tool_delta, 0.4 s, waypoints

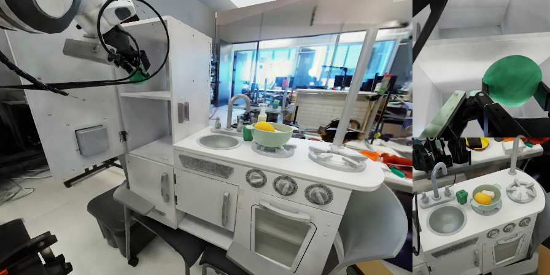R -224 -16 587, 17 65 74, -93 -14 33, 57. Camera 209, 1 32 95, 100 -2 0

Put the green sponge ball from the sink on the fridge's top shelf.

R429499606496470504459
